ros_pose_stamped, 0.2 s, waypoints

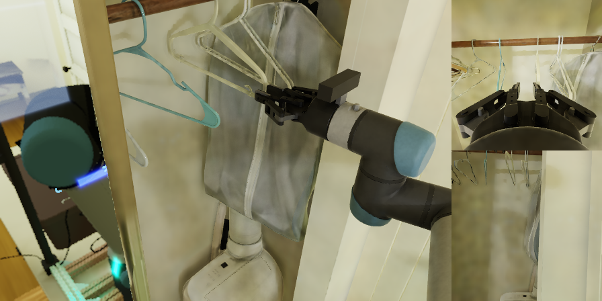R 470 -189 898, 100 8 0, 8 -100 0, 30. Camera 31 297 1202, 63 -54 -56, -65 -76 0
pose: {position: {x: 0.4696, y: -0.1892, z: 0.8975}, orientation: {x: -0.705, y: -0.029, z: -0.708, w: 0.030}}
gripper: {position: 0.0296}

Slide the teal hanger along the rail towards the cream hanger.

pose: {position: {x: 0.4706, y: -0.1341, z: 0.8765}, orientation: {x: -0.698, y: -0.105, z: -0.701, w: 0.106}}
gripper: {position: 0.0300}
